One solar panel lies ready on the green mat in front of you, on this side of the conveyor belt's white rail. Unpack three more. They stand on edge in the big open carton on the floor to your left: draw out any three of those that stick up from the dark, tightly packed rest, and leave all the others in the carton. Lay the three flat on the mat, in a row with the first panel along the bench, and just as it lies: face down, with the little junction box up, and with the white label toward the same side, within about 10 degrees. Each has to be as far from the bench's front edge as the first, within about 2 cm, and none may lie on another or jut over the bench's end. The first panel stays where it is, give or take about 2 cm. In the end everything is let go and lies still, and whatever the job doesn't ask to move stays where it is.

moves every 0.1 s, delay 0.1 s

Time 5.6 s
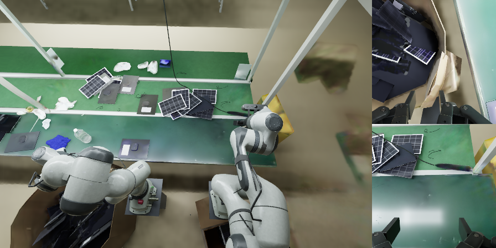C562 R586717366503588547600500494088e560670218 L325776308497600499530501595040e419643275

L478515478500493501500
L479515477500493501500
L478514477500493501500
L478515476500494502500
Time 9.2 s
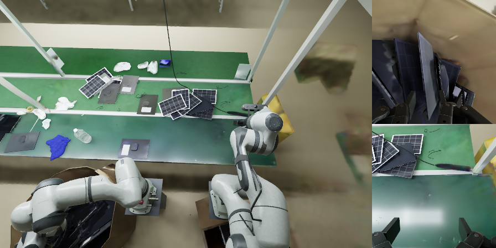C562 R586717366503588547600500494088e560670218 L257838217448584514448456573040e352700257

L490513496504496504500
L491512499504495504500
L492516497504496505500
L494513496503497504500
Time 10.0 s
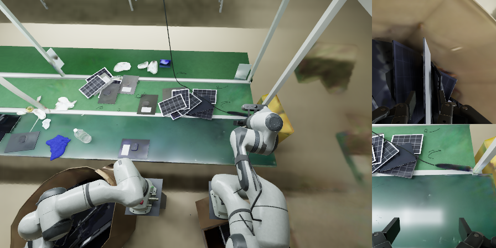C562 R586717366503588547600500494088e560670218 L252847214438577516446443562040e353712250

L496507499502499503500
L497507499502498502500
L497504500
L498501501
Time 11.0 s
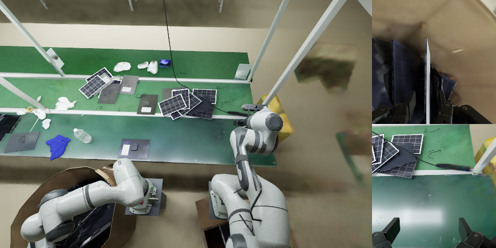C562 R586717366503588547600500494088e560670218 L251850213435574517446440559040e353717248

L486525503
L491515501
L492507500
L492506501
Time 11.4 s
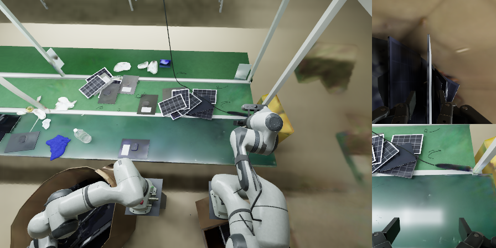C562 R586717366503588547600500494088e560670218 L247858215435574517447440559040e352727250

L493511502
L493509502
L494505501
L495505501500499500479
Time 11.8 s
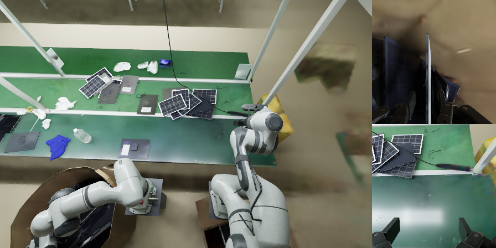C562 R586717366503588547600500494088e560670218 L244861215435574517447440559040e351732251

L496506501500499500479
L495507501499500500482
L495505501499500500492
L497503500500500500481
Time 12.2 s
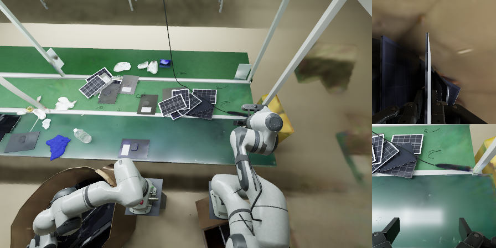C562 R586717366503588547600500494088e560670218 L242863216434574516447440559019e351735252

L499501500500500500481
L500500499500501500482
L500500500500501500491
L500500500500501500494
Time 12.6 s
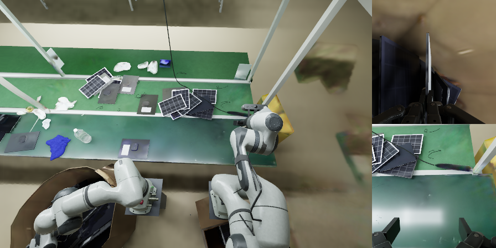C562 R586717366503588547600500494088e560670218 L242863216434574516447440559006e351736253

L500500500500500500494
L504492495500500500494
L509484491
L514474486
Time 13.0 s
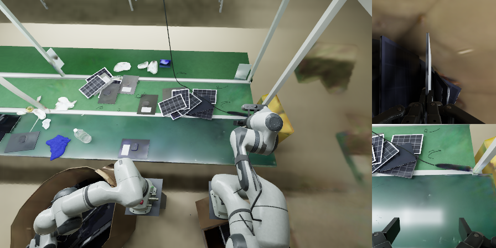C562 R586717366503588547600500494088e560670218 L243862215434574516447440559006e351734252

L516471485
L516473489
L515474490
L515465491
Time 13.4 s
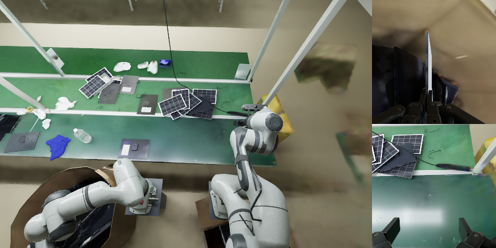C562 R586717366503588547600500494088e560670218 L249852209434574516447440559006e353720248

L516457491
L513449498
L509447504
L505469506
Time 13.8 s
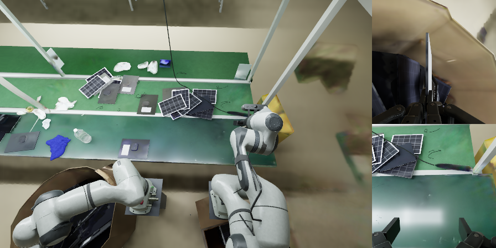C562 R586717366503588547600500494088e560670218 L253833206434573516447439559006e356704246

L503492503
L502507500
L499502500
L497495500
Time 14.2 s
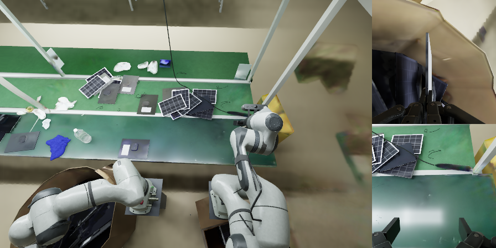C562 R586717366503588547600500494088e560670218 L255830207435574516447440559006e357698248

L499497501
hold
hold
hold
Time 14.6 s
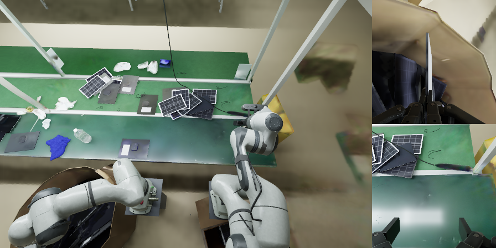C562 R586717366503588547600500494088e560670218 L254829207434574516447440559006e357697249

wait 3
L509494510500501495494
L519487520500502491494
L521485522499503490494
L521485521499503491494
L522490520499503490494
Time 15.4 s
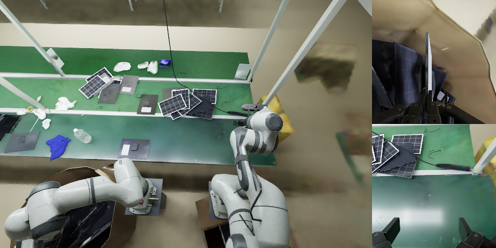C562 R586717366503588547600500494088e560670218 L260823215443580518443445561006e358688254

L525487523499503490494
L523484526499503491494
L524486525499503491494
L524488523498503490494
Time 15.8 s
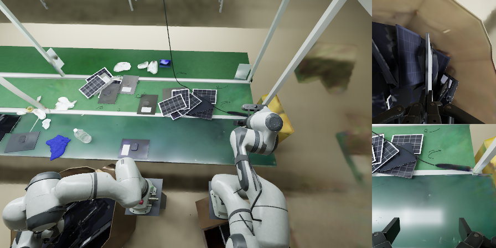C562 R586717366503588547600500494088e560670218 L269818225454587519439454565006e361679262

L523486524498503491494
L523486525498503491494
L524487524498503491494
L523488523497503492494
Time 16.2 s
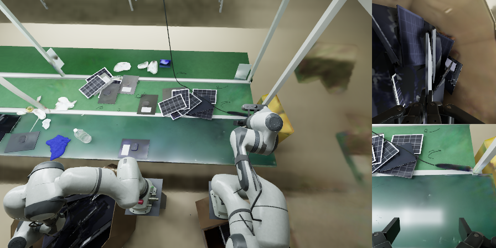C562 R586717366503588547600500494088e560670218 L277813236467592519437463568006e365671271

L523488524497503492494
L523488525496503492494
L523488524496503493494
L523488524496504494494
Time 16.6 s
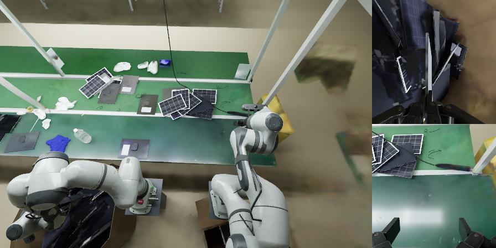C562 R586717366503588547600500494088e560670218 L286808247478596517437473573006e370664279

L524489523496504493494
L523488523496503494494
L523488525496503494494
L524489523496503494494
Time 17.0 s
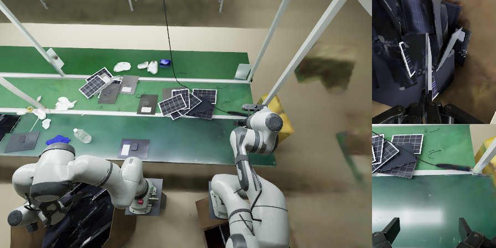C562 R586717366503588547600500494088e560670218 L294803258487598514439481577006e377658285

L523489523495504495494
L523489523495504495494
L524490523495503495494
L524490523495503496494
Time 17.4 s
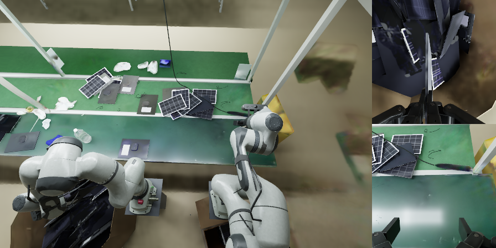C562 R586717366503588547600500494088e560670218 L304799269496600508443491582006e386652289

L523490523495504496494
L525490523495504496494
L524490522495504497494
L524490522494504497494
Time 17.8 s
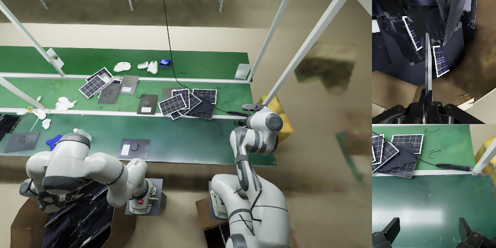C562 R586717366503588547600500494088e560670218 L313795279502600502448499585006e395648290

L524491522494504497494
L523491522494504497494
L524491522495504498494
L526492522495503498494
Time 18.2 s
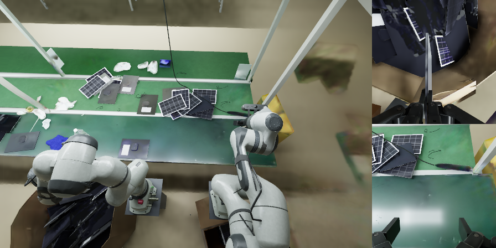C562 R586717366503588547600500494088e560670218 L323792289506600494453508588006e403645287

L525492522494503498494
L525492522494504498494
L524492522494504499494
L526492521494504499494
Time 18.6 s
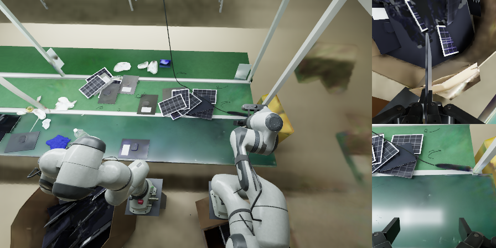C562 R586717366503588547600500494088e560670218 L333789299509599486459517590006e411644285

L526493520494504499494
L525493522494504499494
L525493521494504499494
L526492520493504499494
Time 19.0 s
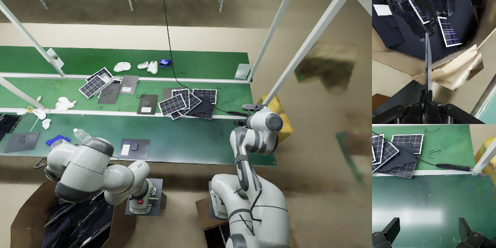C562 R586717366503588547600500494088e560670218 L344786309510597477465525590006e416643283

L526492520494504499494
L527493520494504500494
L528494520494504500494
L528494520494504499494
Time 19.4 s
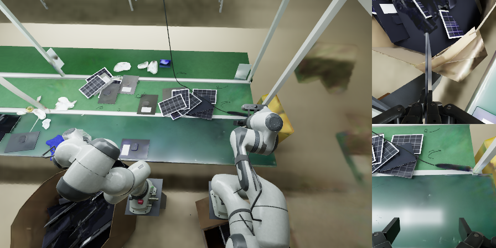C562 R586717366503588547600500494088e560670218 L354783318509594468471533590006e419642284

L528494520493504499494
L527493520493504500494
L527494521493504500494
L528495520494504500494
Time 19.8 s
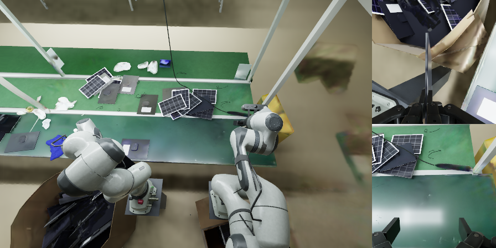C562 R586717366503588547600500494088e560670218 L366781326507591459477542588006e421642286

L528495518493504500494
L528495519493504500494
L529495520493504500494
L528496519493504500494
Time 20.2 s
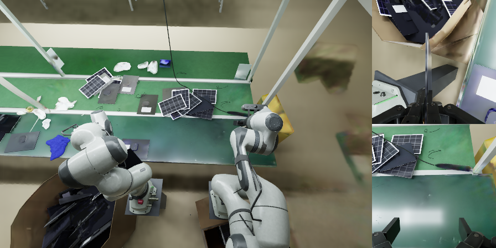C562 R586717366503588547600500494088e560670218 L378779335504587450483550585006e422642290

L529496518493504501494
L529495518493504501494
L529496518493504501494
L530496518493504501494
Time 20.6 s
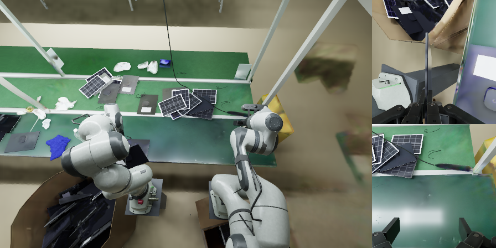C562 R586717366503588547600500494088e560670218 L390777342500581442488558581006e421643297

L530497518493504501494
L530497517493504501494
L529498517493504501494
L530499517493504501494
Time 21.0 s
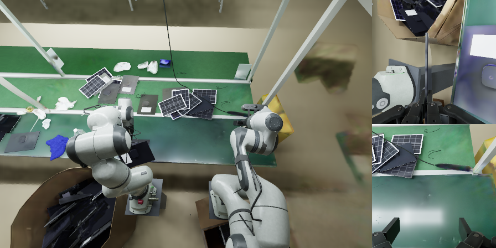C562 R586717366503588547600500494088e560670218 L402776349495575435492565576006e421645307

L531498517492504501494
L531499516492504501494
L531500516492504502494
L531501516492505502494
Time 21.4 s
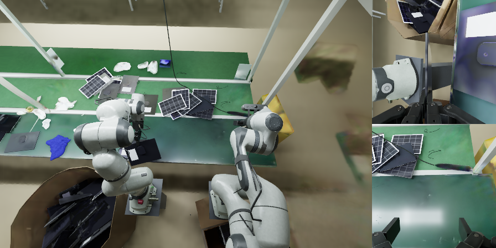C562 R586717366503588547600500494088e560670218 L415776356489568428496573569006e421649318

L531500516492505502494
L531502516493504502494
L530503515492504502494
L531504514492505502494
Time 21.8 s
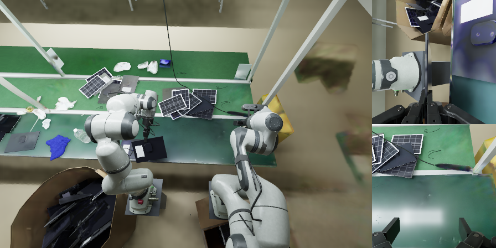C562 R586717366503588547600500494088e560670218 L428777363482560422499579561006e424656331

L531507515492505502494
L530508515492505503494
L528509514492505503494
L527514513492506503494
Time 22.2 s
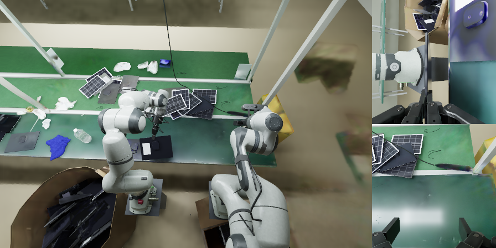C562 R586717366503588547600500494088e560670218 L441780368475550417501586552006e428667344

L526517512492506503494
L525519511492506503495
L518523510493505503494
L510522507495503502494
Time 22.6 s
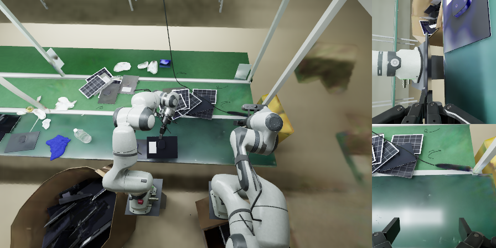C562 R586717366503588547600500494088e560670218 L451788373466540415502591542006e435682355

L504519504497502502494
L503515503498502501494
L504510503498502501494
L502510502
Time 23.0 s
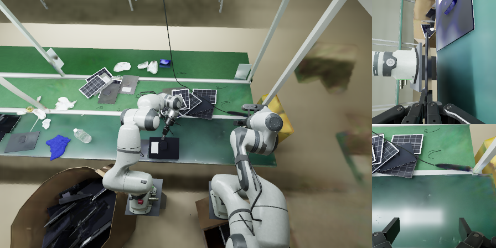C562 R586717366503588547600500494088e560670218 L454796374463536414502592538006e439692359

L499509501
L498507501
L499506501
L499506501
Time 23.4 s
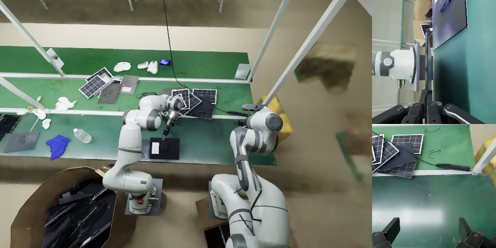C562 R586717366503588547600500494088e560670218 L454799374463535414501593537006e440695360

L499507500
L500507500
L500504501
hold
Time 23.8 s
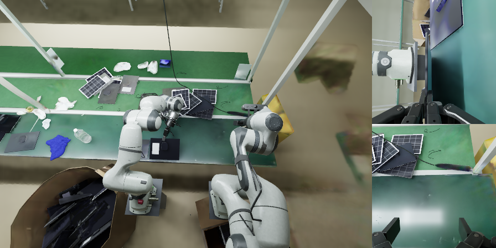C562 R586717366503588547600500494088e560670218 L454802374463535414501593537006e440697361

hold
hold
hold
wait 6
L500502501501500500514
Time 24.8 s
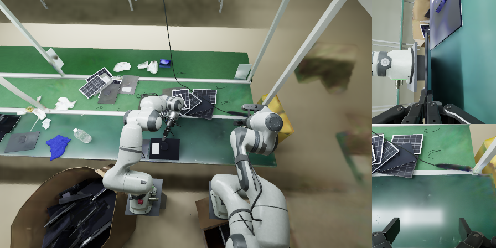C562 R586717366503588547600500494088e560670218 L454802375462535414501593537006e441697361

L500505503502500500509
L500508505505500500522
L501509504506500500513
L501510505511500499512
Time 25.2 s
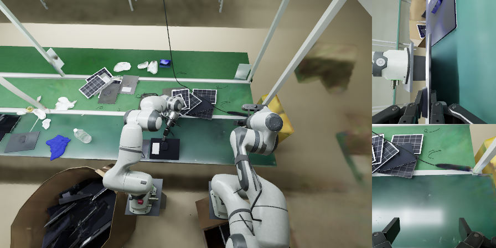C562 R586717366503588547600500494088e560670218 L454804376462539416501591541021e441696361

L500511505514500499500
L500509507514500499500
L500507508511500499500
L501504514507500499500
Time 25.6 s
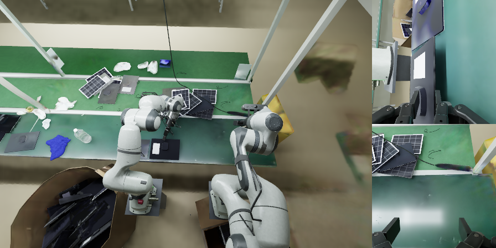C562 R586717366503588547600500494088e560670218 L455808380462553424502582557029e440690358

L501498516505500500500
L501481520506500500507
L502467520507500500507
L501463517507500499510
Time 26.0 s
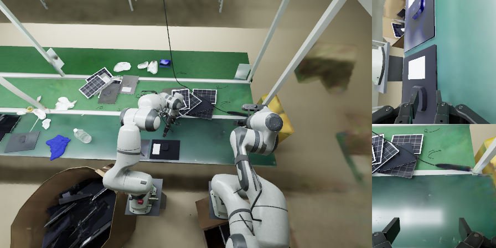C562 R586717366503588547600500494088e560670218 L455805388462560430503577564033e440687356

L501472512506499499505
L501492503
hold
L500502497
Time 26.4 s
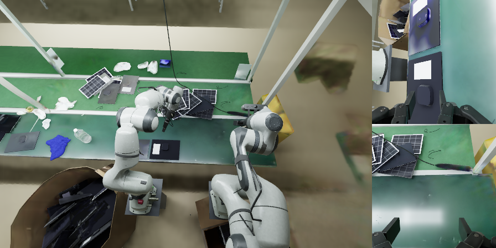C562 R586717366503588547600500494088e560670218 L455795392463565434503572569041e440680352

L501501498
hold
hold
hold
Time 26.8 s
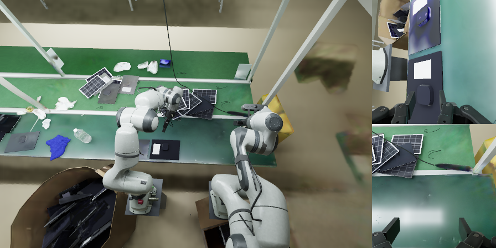C562 R586717366503588547600500494088e560670218 L455795392463565434503572569041e439679352

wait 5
L489498491500499498500
L478495481500497495500
L475494478500496494500
L476495479500496494500
